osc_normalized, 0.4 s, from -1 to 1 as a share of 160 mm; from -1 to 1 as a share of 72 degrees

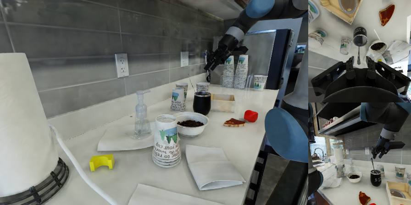R 493 -116 242, 30 55 -78, -88 48 0, 40. Camera 74 542 316, 76 -57 -31, -61 -79 -4

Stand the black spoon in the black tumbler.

done
